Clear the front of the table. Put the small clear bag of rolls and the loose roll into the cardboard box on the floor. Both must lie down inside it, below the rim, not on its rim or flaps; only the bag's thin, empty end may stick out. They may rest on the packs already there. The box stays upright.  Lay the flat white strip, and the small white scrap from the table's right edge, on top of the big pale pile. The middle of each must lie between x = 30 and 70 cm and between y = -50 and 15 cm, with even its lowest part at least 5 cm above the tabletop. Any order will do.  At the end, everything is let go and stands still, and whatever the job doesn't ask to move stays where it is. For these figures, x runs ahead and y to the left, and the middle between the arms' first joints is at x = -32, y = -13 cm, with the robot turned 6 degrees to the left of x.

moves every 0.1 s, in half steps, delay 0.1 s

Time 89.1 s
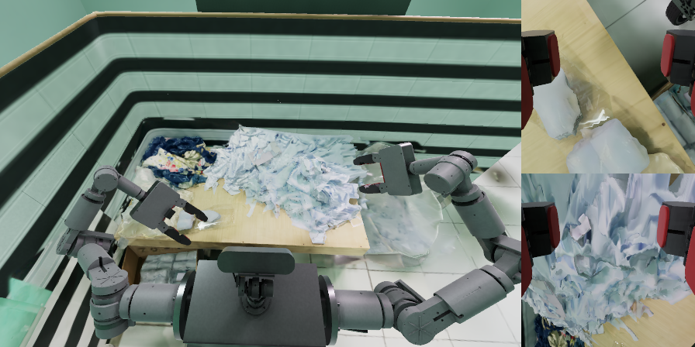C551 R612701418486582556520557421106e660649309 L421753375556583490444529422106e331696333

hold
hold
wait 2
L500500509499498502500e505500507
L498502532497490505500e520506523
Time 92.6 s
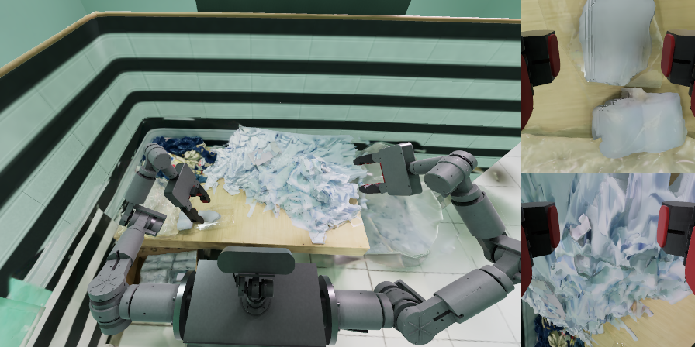C551 R612701418486582556520558421106e660649309 L423765406526597497483501401106e372700361

L500524500
L500526500
L500524500
L500524500
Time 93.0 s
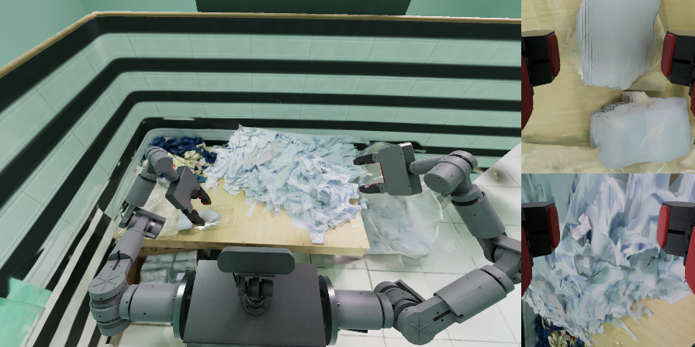C551 R612701418486582556520558421106e660649309 L423770406526597496484501401106e371703360

L500524500
L500524500
L500516500498500499482
L500508500498498499482
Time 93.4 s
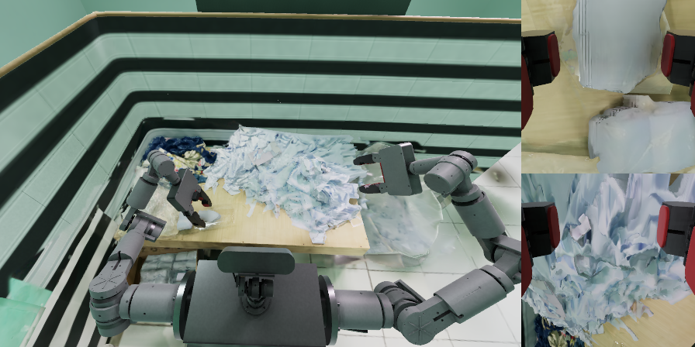C551 R612701418486582556520558421106e660649309 L423775405526597496483500401089e371706359

L500504500500500500496
L500502500500500500480
L500502500500500500482
L500504500500500500492
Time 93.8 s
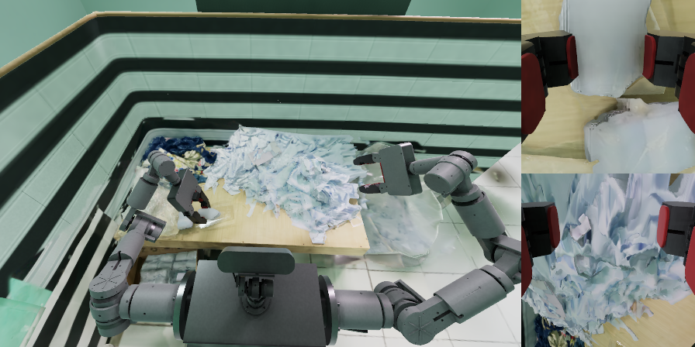C551 R612701418486582556520558421106e660649309 L423775406526596496484500401060e371706359

L500504500500500500487
L500504500500500500489
L500504500500500500481
L500504500500500500487
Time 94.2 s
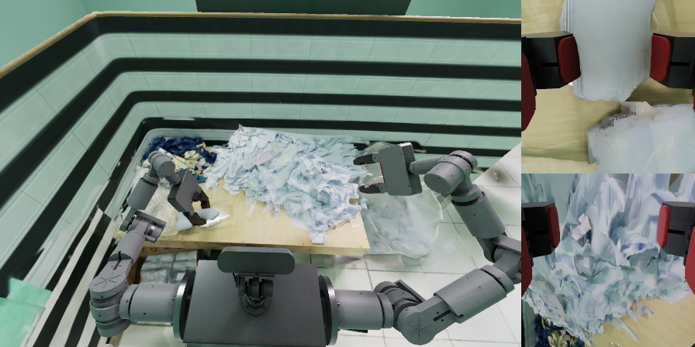C551 R612701418486582556520558421106e660649309 L423776406526596496484500401037e371706358

L500502500500500500477
L500500500500500500479
L500498500500500500479
L500496500500500500479
L500486500
L500476500
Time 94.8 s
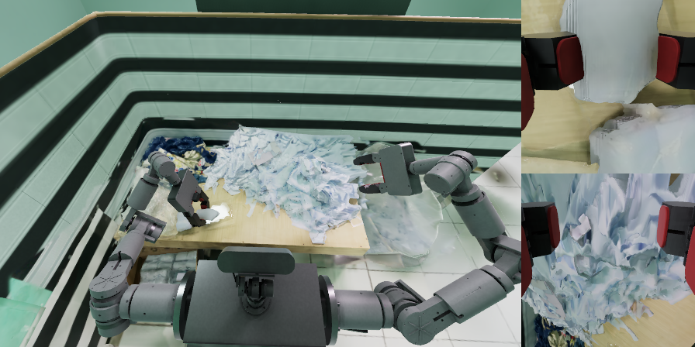C551 R612701418486582556520558421106e660649309 L423776406526596496484500401032e370706358

L500470500
L500470500
L500470500
L500470500
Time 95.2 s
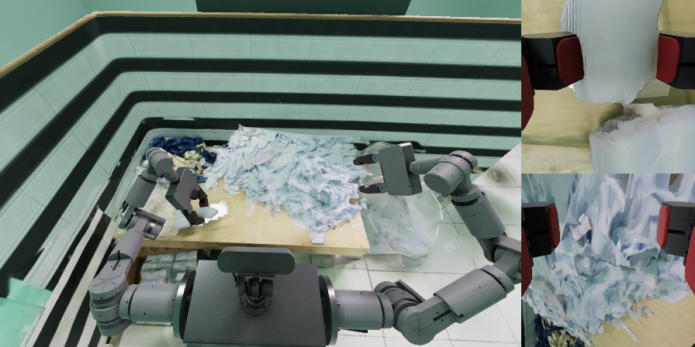C551 R612701418486582556520558421106e660649309 L422771406526597496484500401031e371703359

L500472500
L502472501
L502470501
L500470500
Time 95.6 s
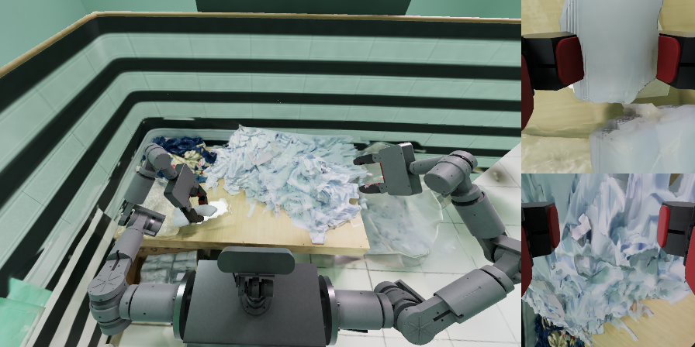C551 R612701418486582556520558421106e660649309 L422765406526597496484500401031e371699361

L500470500
L500470500
L502482501
L502494501
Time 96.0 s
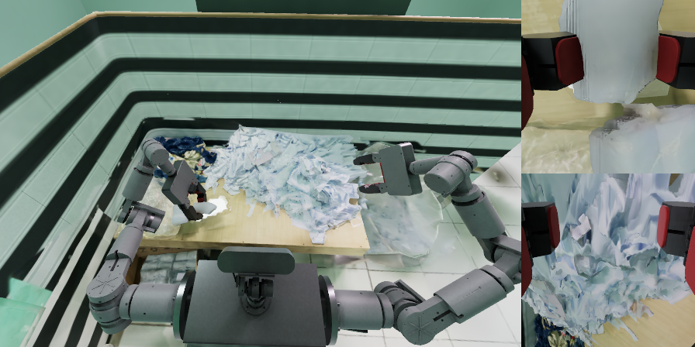C551 R612701418486582556520558421106e660649309 L422759406526597496484500401031e372695362

hold
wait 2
L495498496501502498490e490502497
L480494486504506497490e468502489
L460488472504510497490e439498479
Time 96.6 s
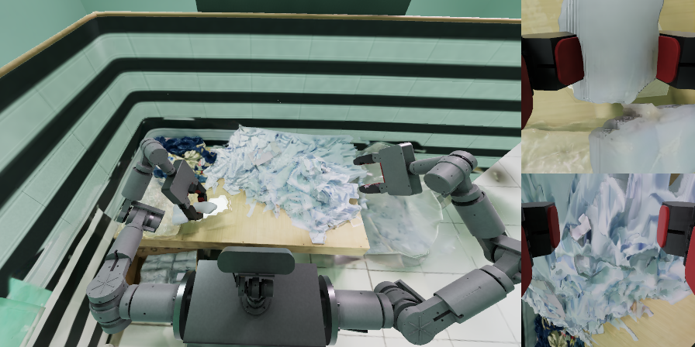C551 R612701418486582556520558421106e660649309 L422758405527596497483501402030e370694361

L441486451504514497490e414494467
L429484427504520497490e397492452
L421486401501524498490e391486440
L421490379499526502490e392478429
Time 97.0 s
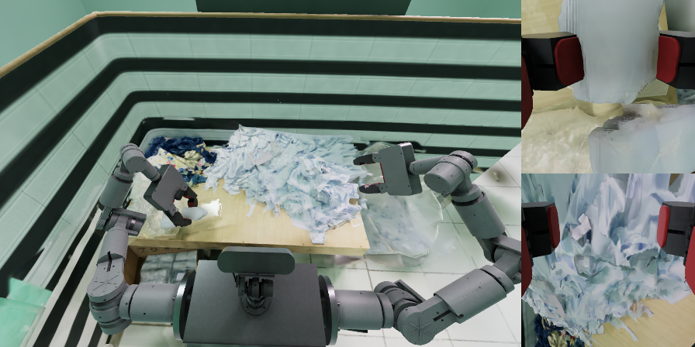C551 R612701418486582556520558421106e660649309 L410755393528596496471504404029e353693354

L423494362496526505490e401470425
L430496357490526506490e416466425
L440498364489522508490e435466433
L454498389490516506490e453474446
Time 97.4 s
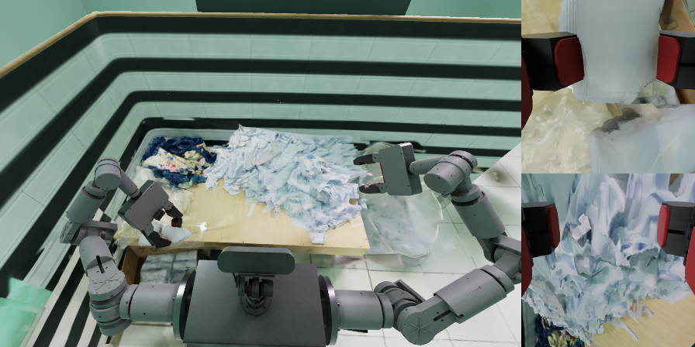C551 R612701418486582556520558421106e660649309 L395754365523596487454499411029e334687339

L472498430494510504490e472484466
L489498472e489492486
L498500495
hold
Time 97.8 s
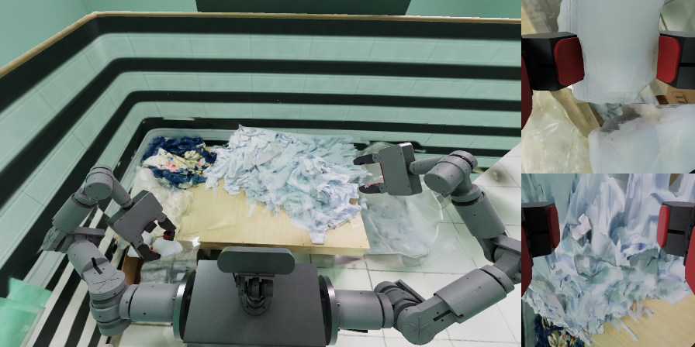C551 R612701418486582556520558421106e660649309 L390753353520596482448495415029e329684333

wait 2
L501504498e497500496
L501516494496498498490e489496486
L502532487493496496490e480492472
L502548483491492496490e473488460
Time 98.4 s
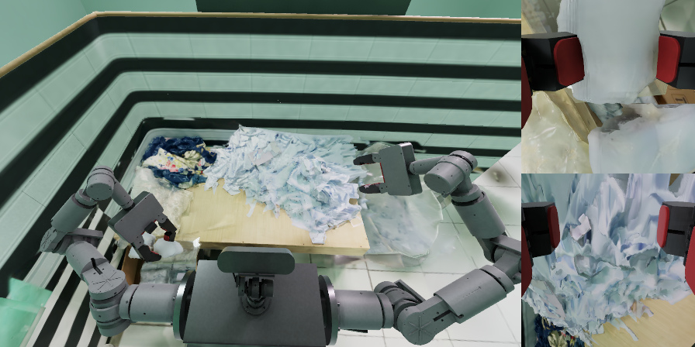C551 R612701418486582556520558421106e660649309 L390756352521596481448494415028e327683330

L497562479491490496490e469480449
L490574475491488496490e467472444
L479582470491488496490e471466441
L469586467492488498490e476458444
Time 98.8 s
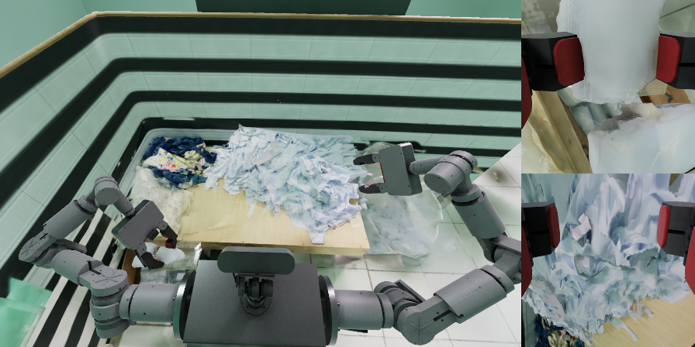C551 R612701418486582556520558421106e660649309 L390767348525594477454491412027e322680322

L458586464493486501490e481450448
L450584462495486502490e488448452
L442578460496488505490e493448459
L441566462499490506490e498450468
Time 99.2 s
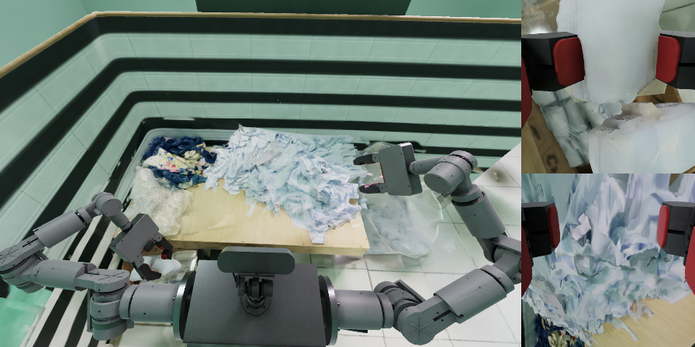C551 R612701418486582556520558421106e660649309 L381787340528592474462486408027e318669310

L445552466500492504490e501456471
L455536474500494504490e503468481
L472520484e503482490
L490508493e502492496
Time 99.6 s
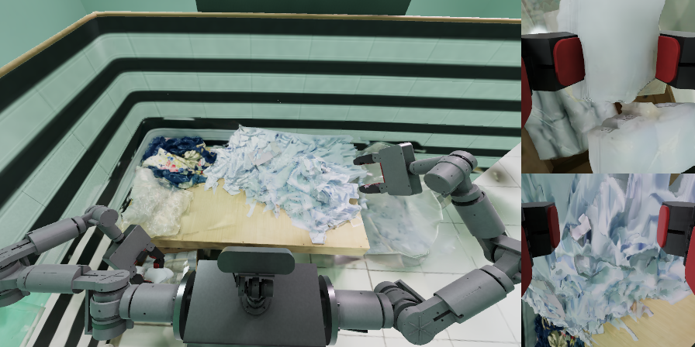C551 R612701418486582556520558421106e660649309 L370797333526593475467484407027e318662305

L498502499
hold
hold
hold
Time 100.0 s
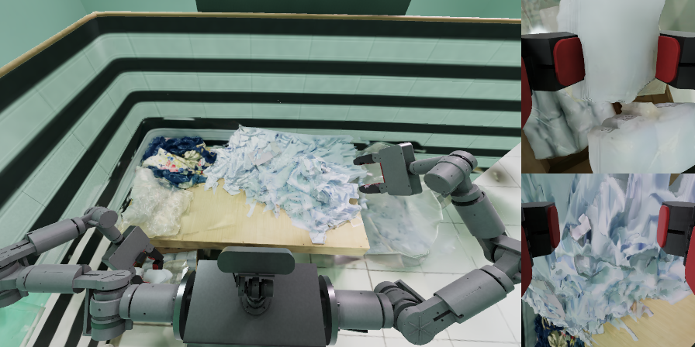C551 R612701418486582556520558421106e660649309 L370797332526593475468484407027e318661305

L497510505502500501490e500500500
L488536516505498503490e501504507
L477566529511498505490e501508512
L472586535514500507490e501512516
L472596535517502506490e502516519
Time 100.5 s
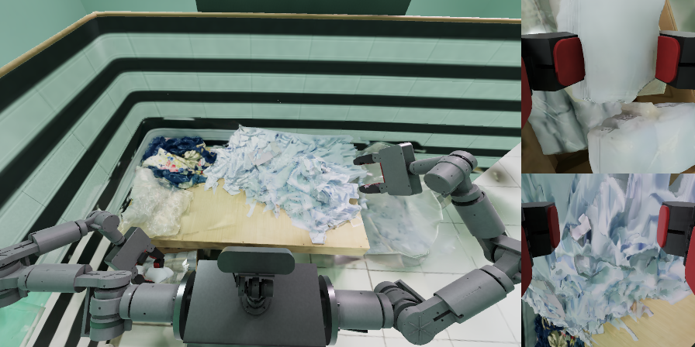C551 R612701418486582556520558421106e660649309 L367806338524595481469489406027e318662307

L477598529518506504490e501518521
L486590520517508502490e502518519
L496576507516508499490e503516517
L504556500513508497490e503512513
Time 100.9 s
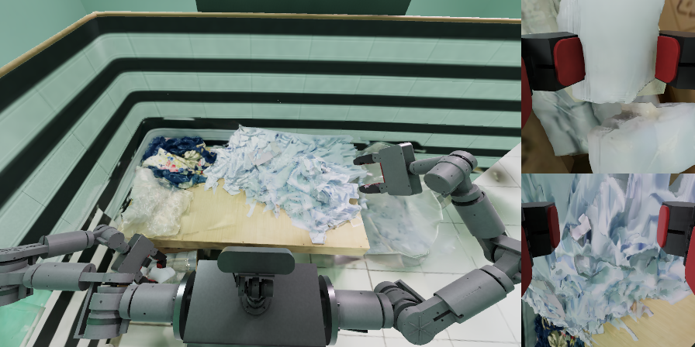C551 R612701418486582556520558421106e660649309 L363825343521597492465500406027e318666310

L505530498505506498490e501510507
L504512497e500506504
hold
hold
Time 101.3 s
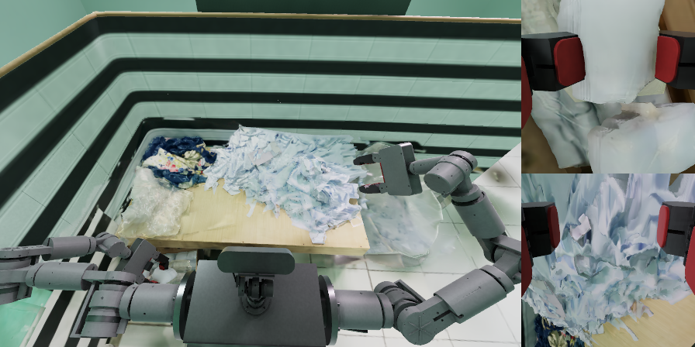C551 R612701418486582556520558421106e660649309 L364831343522597495462504407027e318668312

hold
hold
hold
hold
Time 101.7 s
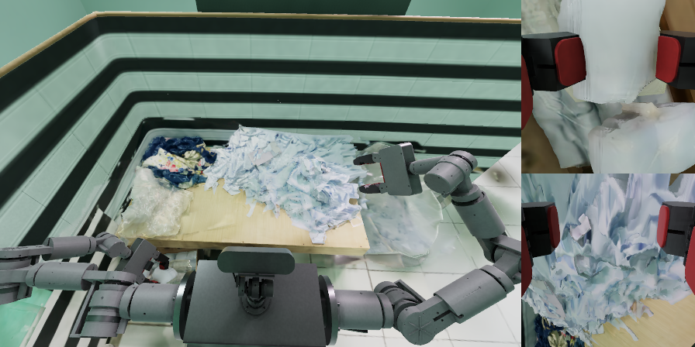C551 R612701418486582556520558421106e660649309 L364831344522597495462504407027e318668312

L500510500
L498520499
L500524500
L500524500
L500524500
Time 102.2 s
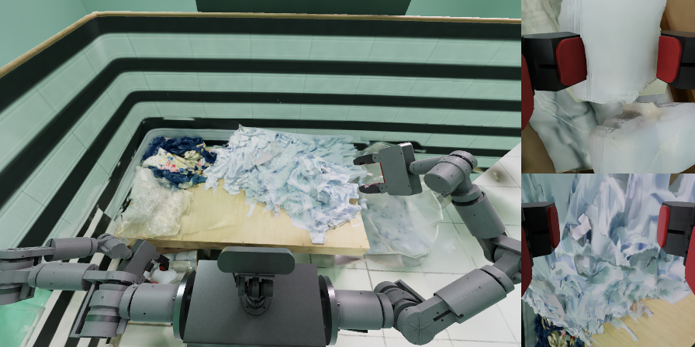C551 R612701418486582556520558421106e660649309 L363835343522598495462504408028e318671312

L500524500
L502512501500500500514
L502502501500500500515
L500496500500500500535
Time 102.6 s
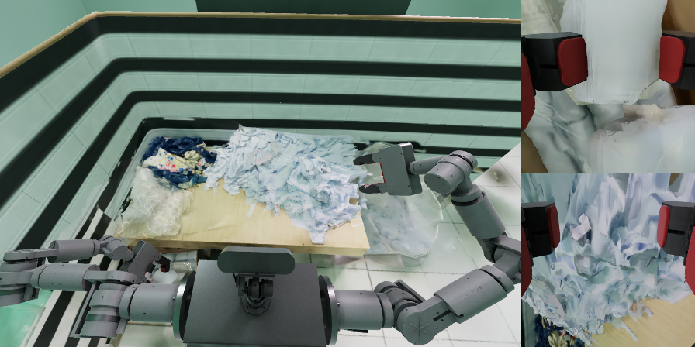C551 R612701418486582556520558421106e660649309 L364838343522597495463503407027e318675313

L500496500502500501523
L500494500502500501524
L501492503501502498532
L499490502500500500524
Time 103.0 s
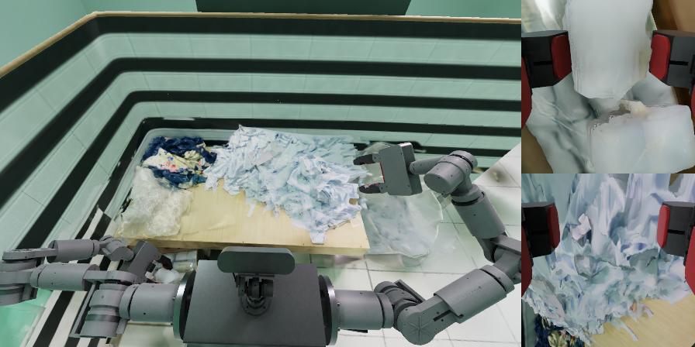C551 R612701418486582556520558421106e660649309 L364837343522597496462505408068e318673313

L500490500500498500533
L498486499500500500521
L500482500500500500518
L500476500500500500506
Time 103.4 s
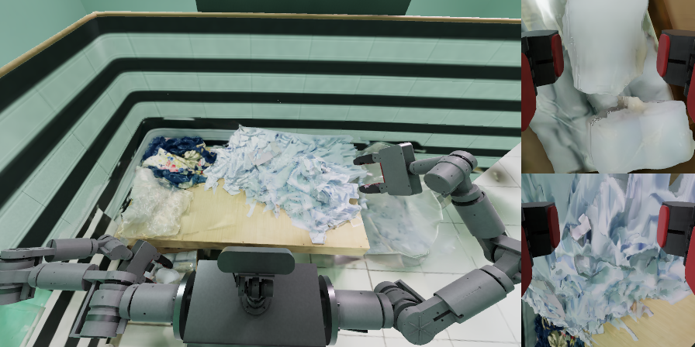C551 R612701418486582556520558421106e660649309 L364835343522598496462504407105e318671313

L499472502e509464509
L499484502e509474509
L498486495
L500476496
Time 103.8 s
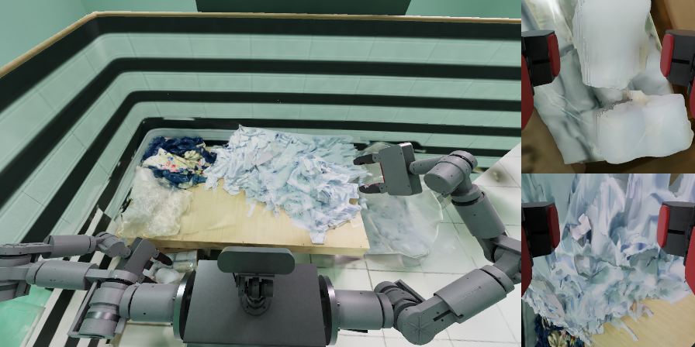C551 R612701418486582556520558421106e660649309 L364830344522598496462505407106e320665313

L499484497
L499482502
L499476502
L499484502
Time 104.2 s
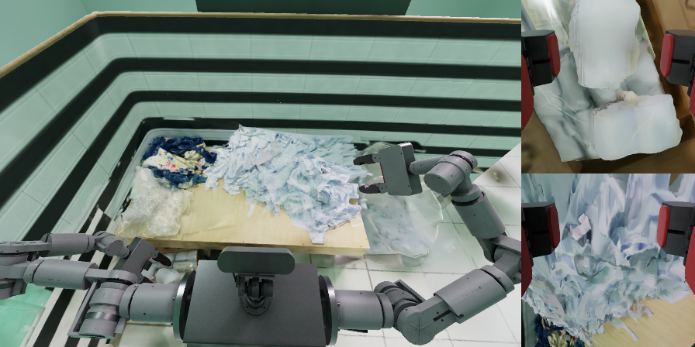C551 R612701418486582556520558421106e660649309 L364826343522597496462504407106e320662314

L499494502
hold
hold
hold
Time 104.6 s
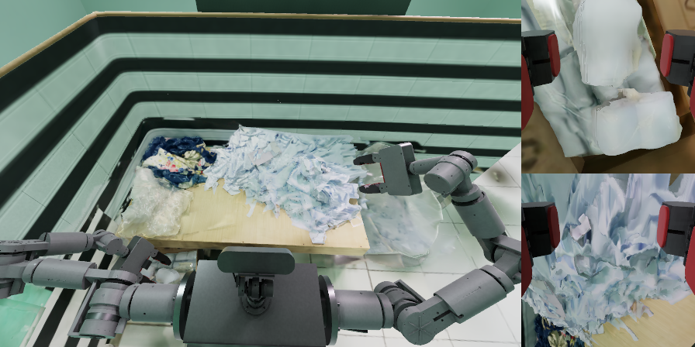C551 R612701418486582556520558421106e660649309 L364825343522598496463504407106e321659313

L498496499e501498498
L495480502497494501500e501490494
L492458503493488501500e502482487
L497436501487484498500e503476481
L515416496485482495500e502472474
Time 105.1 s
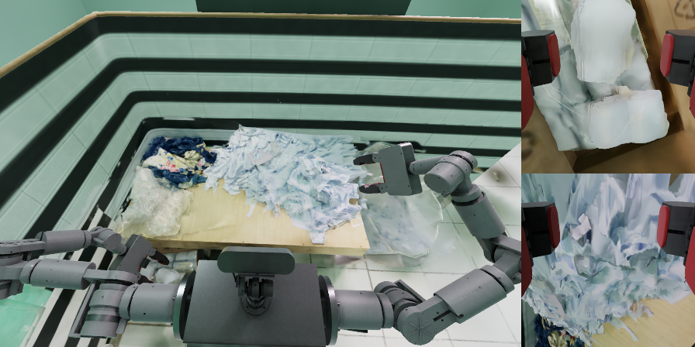C551 R612701418486582556520558421106e660649309 L363819342522597493468500405106e321657311

L539398488485480490500e502468468
L558386482485482486500e502466463
L572376480486488480500e502470463
L581376475487492476500e502476463
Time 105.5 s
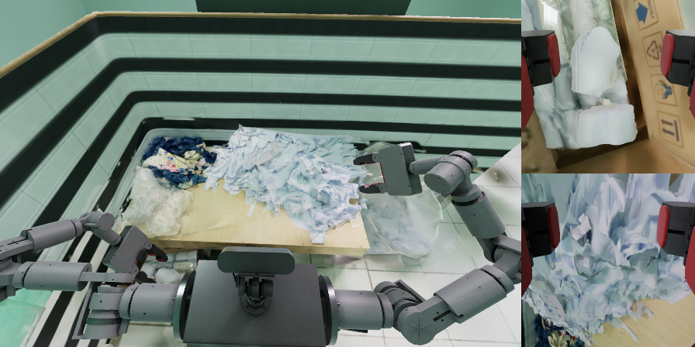C551 R612701418486582556520558421106e660649309 L371798339531594485479491403106e321651305

L579386476491496478500e502480465
L564408478493498483500e502486474
L540442486495500488500e501492485
L516476495e501498494
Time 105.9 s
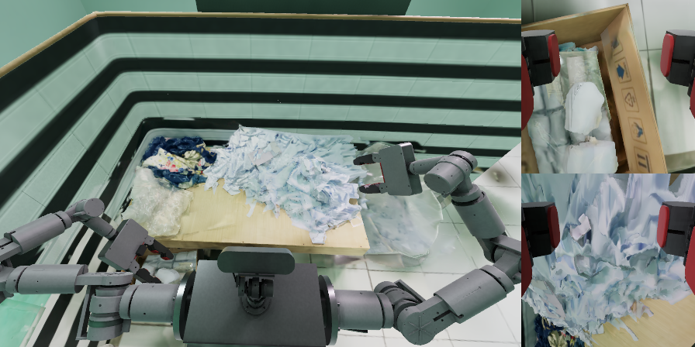C551 R612701418486582556520558421106e660649309 L385777335544588480480488403106e322647299

L503496499
hold
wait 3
R495502511e493496510
R479504539500506500500e476486535
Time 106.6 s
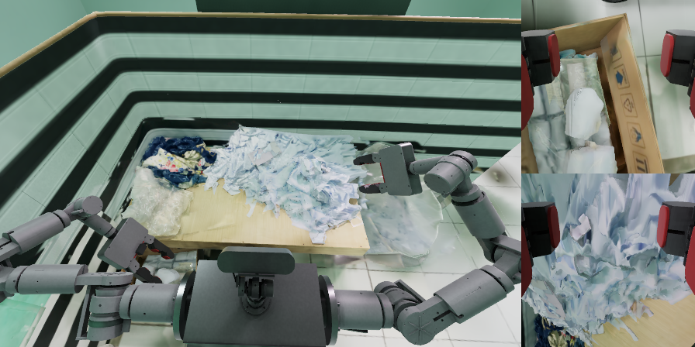C551 R612701418486582556520558421106e659648310 L386775335545587480480487403106e322647298

R454506571500512500500e454476562
R431512595501516498500e432472585
R410520605503516499500e417478593
R394526602504514500500e409488589
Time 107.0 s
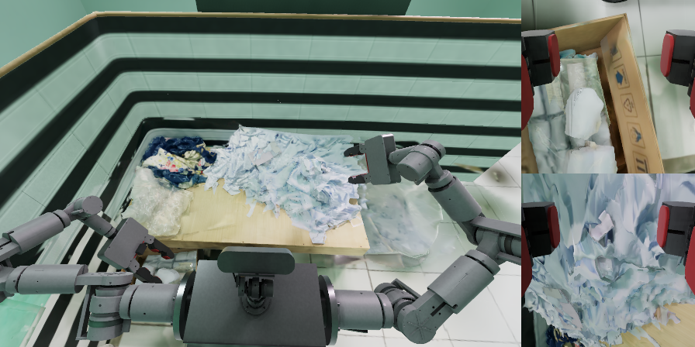C551 R601702434492581558513558420106e649644322 L386775335545587480480487403106e322647298

R392530589506510501500e413496578
R405528567506506501500e426502560
R437520538e451504536
R474506516e477502515
